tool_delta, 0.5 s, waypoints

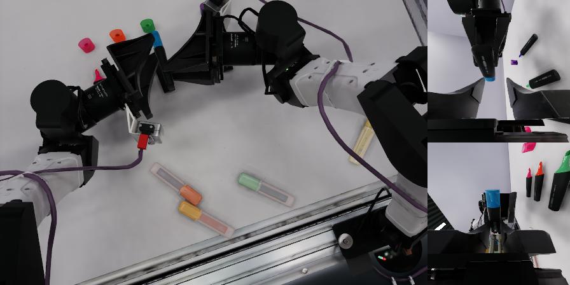R -70 590 209, -100 5 0, 5 99 -16, 26. L -108 609 244, 85 5 53, 5 98 -18, 56. Camera 734, 0 99 14, 100 0 0

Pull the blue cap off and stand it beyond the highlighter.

R502502500499501501483 L498488512502500504486
